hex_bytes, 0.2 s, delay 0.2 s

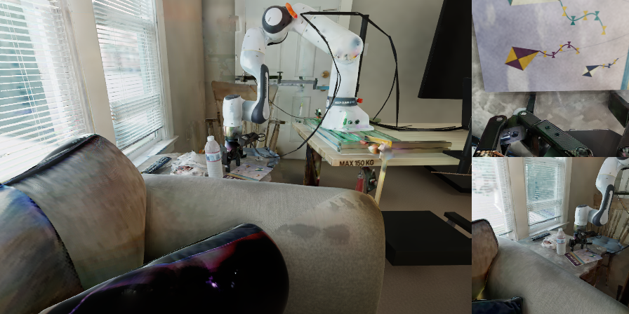R -14 469 1110, 1 100 -1, -52 0 -86, 88. Camera 469, 0 34 94, 100 0 0

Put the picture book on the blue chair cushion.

8D47EB7D07F77F983D000
